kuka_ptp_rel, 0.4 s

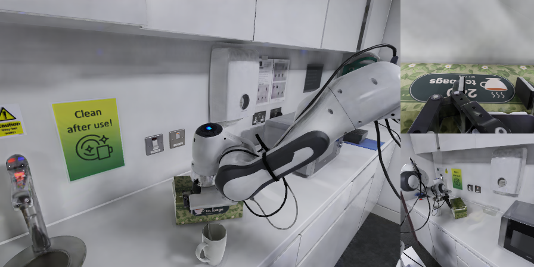R joints 22 22 5 -105 -21 135 68, 626 274 68, 25 -13 -96, 46 89 0, 68. Camera 148 650 552, 75 -58 -31, -61 -79 0

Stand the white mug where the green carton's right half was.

PTP_REL {A1 0.69, A2 -3.72, A3 1.05, A4 -2.50, A5 0.57, A6 -1.76, A7 1.27}
GRIP(68.4)
